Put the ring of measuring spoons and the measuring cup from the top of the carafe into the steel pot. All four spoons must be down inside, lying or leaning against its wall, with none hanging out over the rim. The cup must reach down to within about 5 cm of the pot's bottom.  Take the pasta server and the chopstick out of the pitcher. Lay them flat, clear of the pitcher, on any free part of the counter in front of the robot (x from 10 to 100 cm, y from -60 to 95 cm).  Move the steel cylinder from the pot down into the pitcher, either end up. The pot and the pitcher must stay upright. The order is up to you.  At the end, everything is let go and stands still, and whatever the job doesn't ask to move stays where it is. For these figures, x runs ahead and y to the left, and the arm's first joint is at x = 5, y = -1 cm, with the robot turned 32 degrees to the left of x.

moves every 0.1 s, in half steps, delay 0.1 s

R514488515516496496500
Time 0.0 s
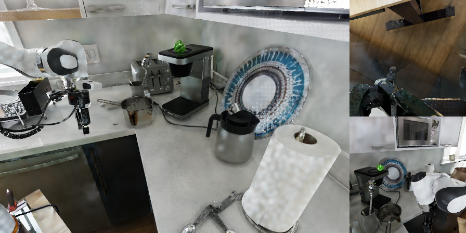C532 R406611399501594467437527573088e372500315

R526476533532492494500
R540462546547488491500
R546452545553486491500
R548448544557486490460
R546448547557486488460
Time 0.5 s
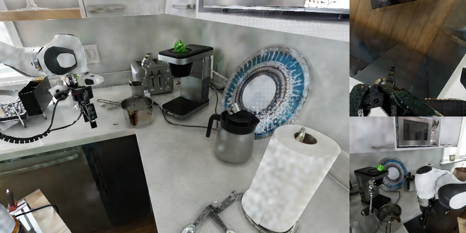C532 R413606410506599491434511574086e370500311

R545452551555486489460
R544456555553486489469
R545458559549486490478
R546460563547488491488
R546462565546488493500
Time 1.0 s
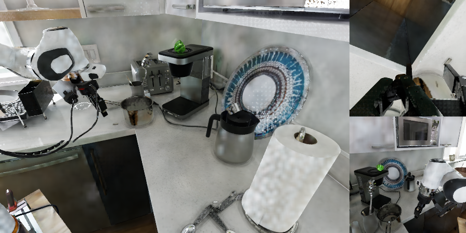C532 R422597424513596525428492569045e368501304

R545464567544488494500
R546468571542488494500
R547474575539488493500
R548476581537488493500
R551478582537488493500
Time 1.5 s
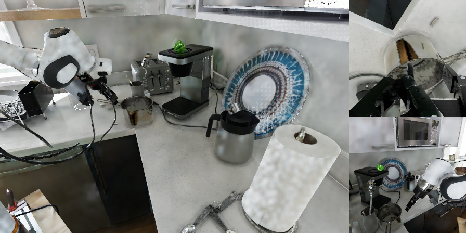C532 R431590437515585551423478560045e373500306

R552476586535490494500
R554474590533490492500
R556472596533490492500
R556472598533490490500
R559472599531490491500
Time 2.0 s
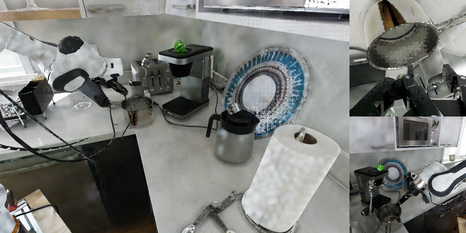C532 R439586451513570570419467548045e382500314

R562472602530492489500
R564468604530492487500
R561470601528492487500
R553472594524492488500
R547476583522492491500
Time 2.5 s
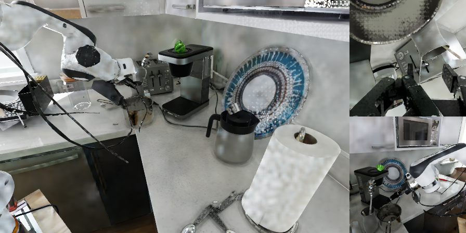C532 R447582465512556582416462539045e386502327

R540478571519494491500
R532482558515494494500
R530484546513496495500
R525486535509496496500
R523488529509496496500
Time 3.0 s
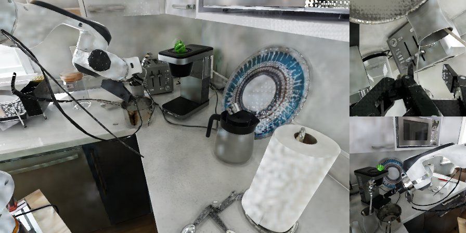C532 R451580474512549586414462534045e387504335

R523488525509496496500
R523488525510498498500
R523488525510498498500
R521488526510496498500
R518490522507496496500
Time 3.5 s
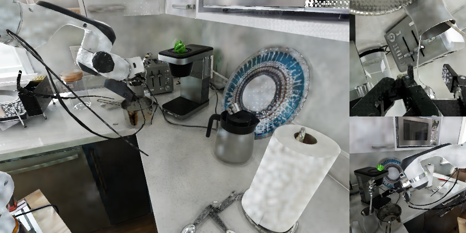C532 R453579477511546588414461532045e387505338

R516492517505498497500
R515492513
R513492509
R513494509
R512494507
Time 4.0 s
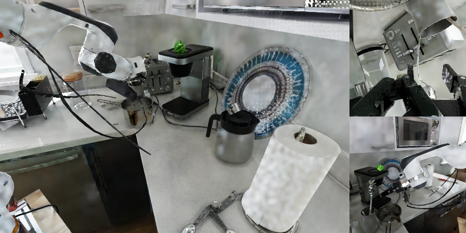C532 R453578479512545589413461531045e387506339

R510496508
R507498504
R503498503
hold
hold
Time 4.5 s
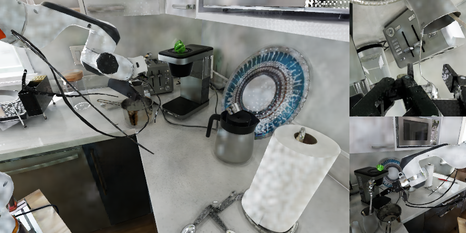C532 R455578480511543589413461530045e388506340

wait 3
R501512520500496502500
R502524543500494502500
R505524540
R512530549499496502500
R512528549
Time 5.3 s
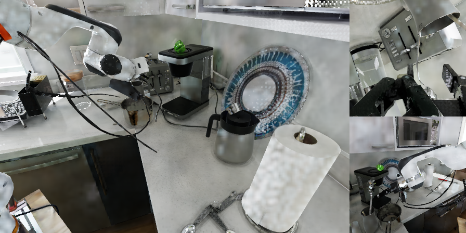C532 R454580484508543590412461527045e388508344

R512524549501498504500
R511518538
R510516535499500506500
R509512531
R507510527499500506500
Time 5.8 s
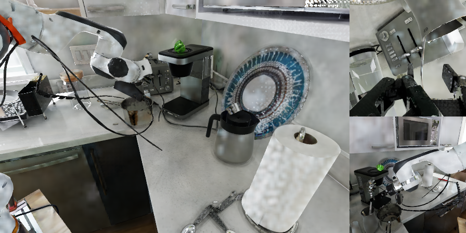C532 R456584491506543590412460525045e389512351

R504510526
R503510520
R503510520499498504500
R503510520
R502510518
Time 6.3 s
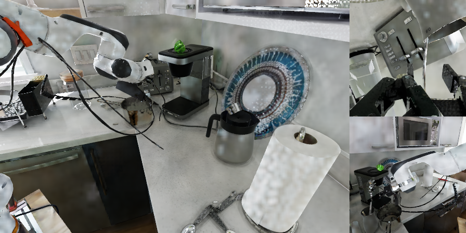C532 R456585495505542590412459524045e390514354

R503508514
R500504508
R499502506
hold
R499500502499500502460
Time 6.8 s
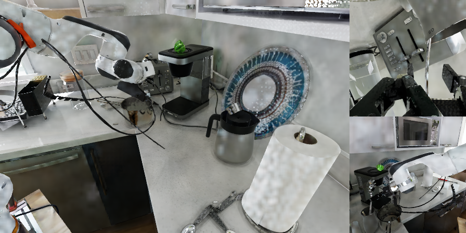C532 R457586496505542591412459524045e390515356

R499502502499500502460
R498502500498500500460
R500502500498500500467
R500502500498500500476
R500502500500500500485
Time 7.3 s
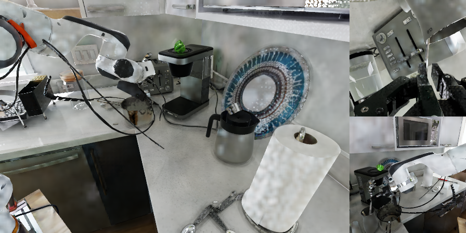C532 R457586496504543590412458524006e390515356

R500500500500500500495
hold
hold
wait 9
R492466502498500492497
R484434504496500484497
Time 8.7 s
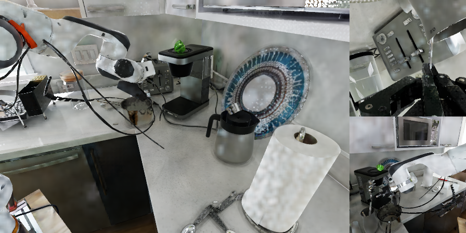C532 R457586497504543590412459523003e390515355

R472392505494500475497
R460360504492502467497
R449342502492502465497
R447338500491502463497
R450342498492502465497
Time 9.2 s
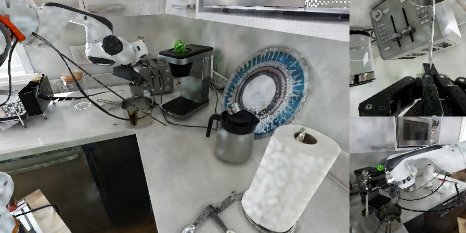C532 R451562500512546588405479524003e387511351

R455350494492504465497
R469364483488502468497
R480410476489502478497
R486412466485502481497
R503440444475498490497
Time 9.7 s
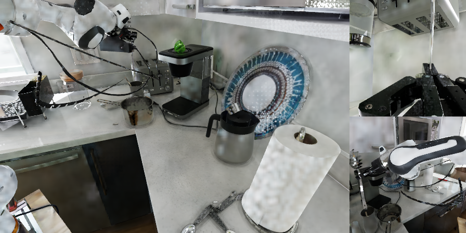C532 R445536501523547585403501525003e383507343

R516456422465494498497
R527488407460492504497
R534512401458490506497
R530534404458490506497
R528546409458490506497
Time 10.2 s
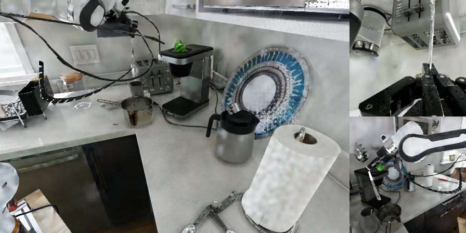C532 R451533486520566573402506521003e386504336

R528550413457490502497
R528548413457488502497
R530546412459488502497
R530544412459488502497
R533542414459488502497
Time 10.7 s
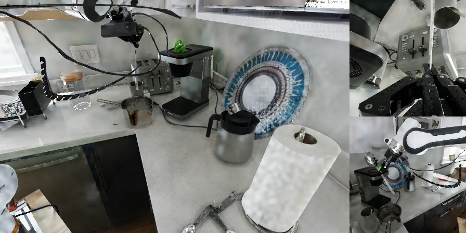C532 R457543471515583554401508515003e388504333

R531542414459486502497
R534542418459486502497
R536544419459488500497
R539546423457488500497
R540546425457488500497
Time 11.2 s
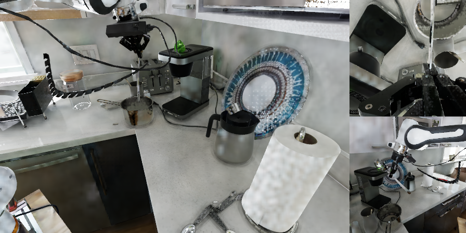C532 R463551454510594533401508507003e390504334

R542546426457488500497
R544546426457488500497
R544544426457488500497
R544542426457488500497
R542542426457488500497
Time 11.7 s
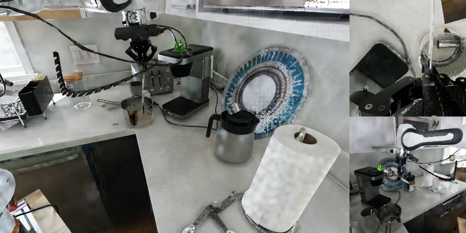C532 R470560439506599508400506499003e392507340

R541540424457488500497
R541540424457488500497
R541538424457488500497
R537550431461488501497
R531562441466488502497
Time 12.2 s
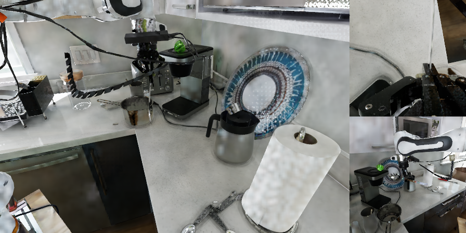C532 R477569424506598483400505493003e394510347

R525568451469490501497
R517578461476492502497
R510586467482492502497
R508592471486492503497
R507596478490492502497
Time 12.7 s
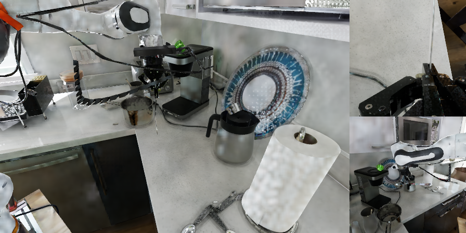C532 R481583417505595468401502490003e395514352

R506600482494492501497
R506600484494492501497
R505600485494494501497
R505600485494494501497
R505598486496494499497
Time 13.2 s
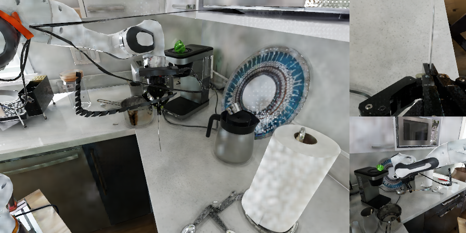C532 R483601413505593463401501489003e396516355

R505600486496494499497
R505598486496494499497
R503592487496494499497
R502570489
R501558494
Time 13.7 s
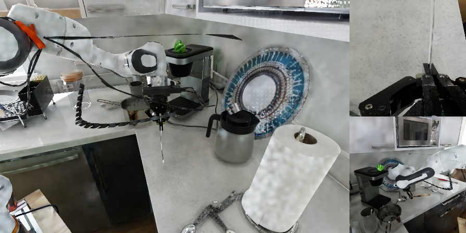C532 R484618411505591460401500487003e397519359

R499548496
R500542498
R498538499
R498534499
R498530499
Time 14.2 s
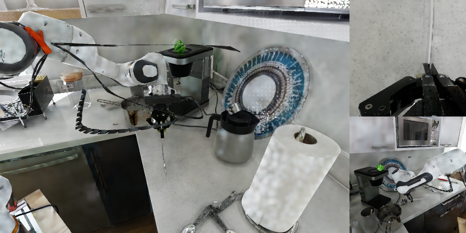C532 R485626410506591459401500486003e398521361

R496528499
R496526501
R494526501502500501497
R494524501
R494518501
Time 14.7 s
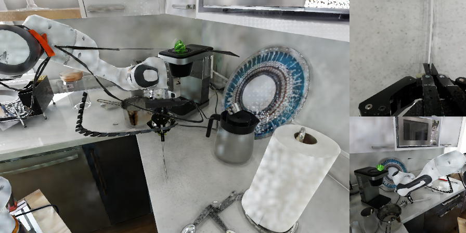C532 R485630410506591458401500485003e398522362

R497512503
R495508503
R495506505
R495506505
R495506505
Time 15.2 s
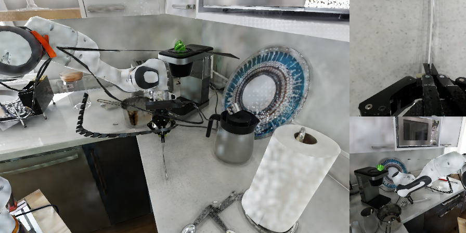C532 R485631410506591458401500485003e399523363

R495506503
R494504501
R494502499
R496500499
R496498499
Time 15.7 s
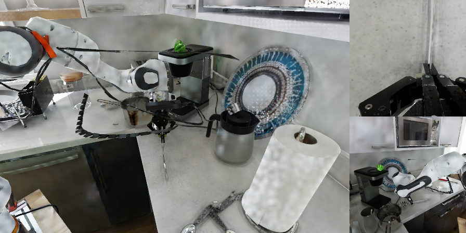C532 R485632410506591459401500485003e399523363

R496498499
R496498499
R496498499
R496498499
R496498501
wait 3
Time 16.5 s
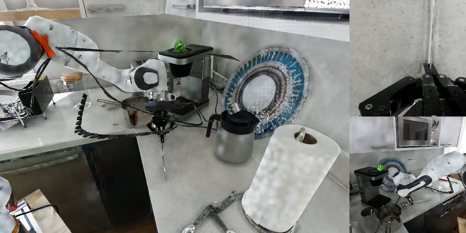C532 R484631410506591460401500485003e399522362

hold
hold
R502500500500500498537
R502500500500500498537
R502500500498500499535
R501500498498500500526
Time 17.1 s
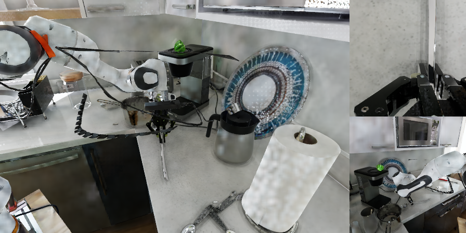C532 R484631411506592460401500486023e399522362

R501500498498500500517
R501500498498500500508
hold
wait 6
R501464504
R498430511
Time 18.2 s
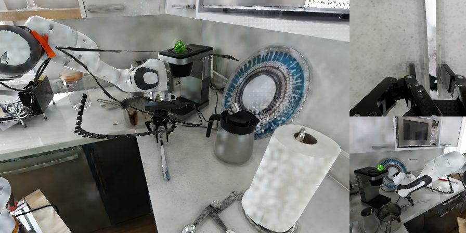C532 R484631410505591460401500486041e398521361

R486398520505502497500
R472378527515504492500
R445394530526510490500
R423418529534514488500
R405444525540516486500
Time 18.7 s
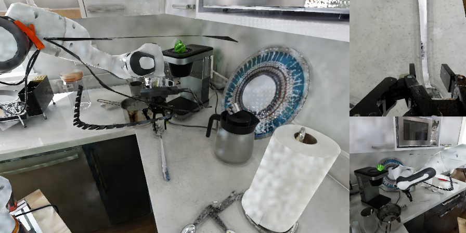C532 R480614416508594468401505491041e396515353

R401464526546516485500
R399472526548518484500
R400472528550518484500
R403470534550518486500
R404470537550516486500
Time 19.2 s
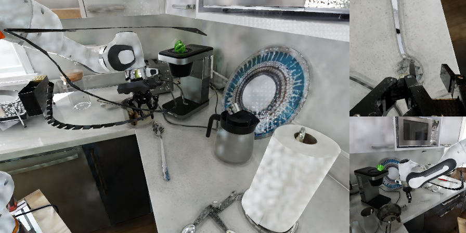C532 R466607424516598492402517506041e391505335

R407468541550516486500
R412470544550516486500
R415470549550516486500
R419470550549516488500
R425470555549516488500
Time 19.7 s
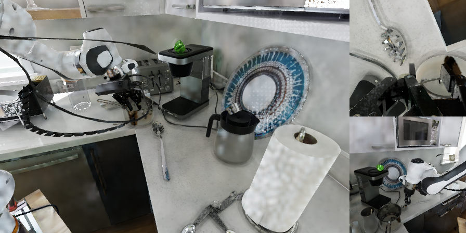C532 R451600435528594519405523523041e388501321

R429470556547516489500
R436472559544516487500
R441474562544518487500
R447474564542518488500
R450474567543516490500
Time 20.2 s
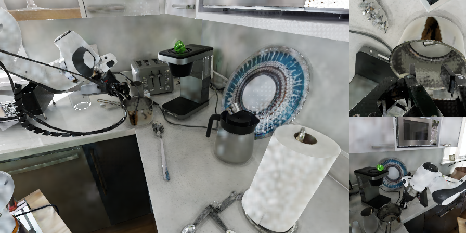C532 R439593448540582540411524540041e386500317

R456476572541516490500
R459480578541514490500
R463482587539514491500
R468482596539514491500
R479492577528510495500
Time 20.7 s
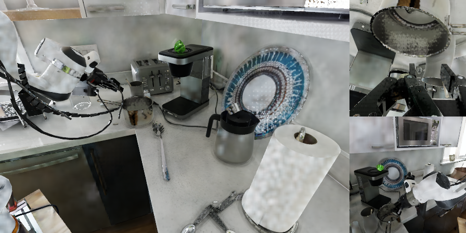C532 R430586460551566555418518554041e384501320

R487494573523510494500
R492494568521510493500
R491492566521510493500
R494498551513508495500
R495502547511506495500
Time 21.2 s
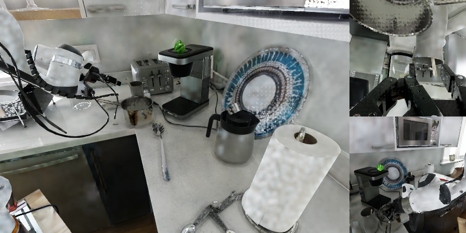C532 R426583470557555561422512561041e383502326

R496502542509506496500
R495502540509504496500
R493504539509504496500
R492506535507504494500
R491506533507504494500
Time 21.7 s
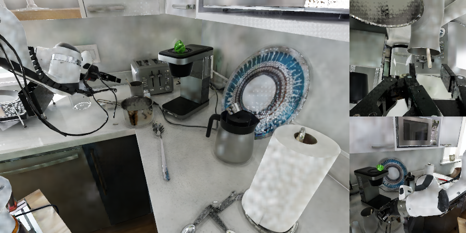C532 R426581475560550563424509565041e383502330

R491508533505502495500
R491508533505502497500
R496510526
R497510521
R497512515
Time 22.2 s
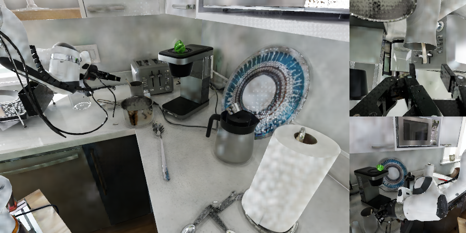C532 R425581478561547564425508566041e383503332

R497512513
R497512513
R497514513
R497512511
R500510508
R501504504
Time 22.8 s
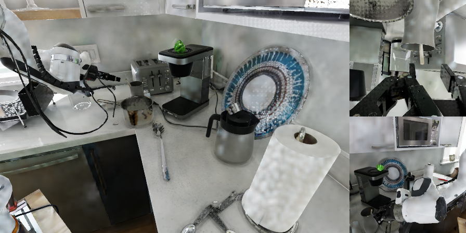C532 R424582479562547563425509566041e383504334

R504500501
R504498499
R503498497
hold
hold
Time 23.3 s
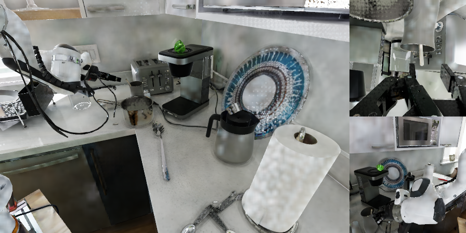C532 R425582480562547563426509566041e383504335

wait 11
R513510513
R527522528
R527522528
R532528540
R532528546
R533528550
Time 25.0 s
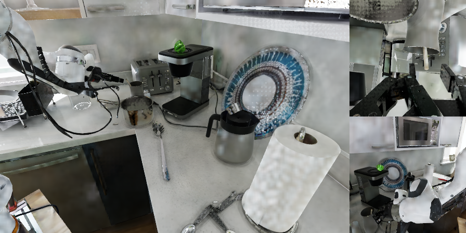C532 R429585481562547563426510566041e384505338

R525522545
R522522542
R520518539
R519516537
R521516534
